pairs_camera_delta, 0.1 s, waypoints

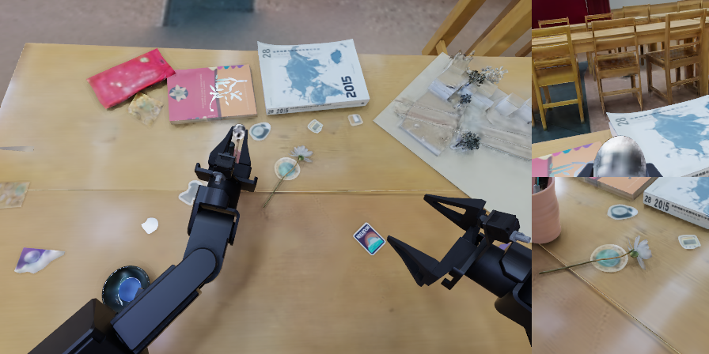R 237 70 430, -63 -48 61, 74 -62 27, 98. L -49 -75 482, 21 -94 27, 97 24 6, 22. Camera 617, 3 -35 -94

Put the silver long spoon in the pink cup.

R: position x=+0 y=-1 z=+0 rotation rx=+0.0 ry=-0.2 rz=+0.0 grip=+2 | L: position x=-3 y=+20 z=+37 rotation rx=-1.9 ry=-0.4 rz=-0.2 grip=-10
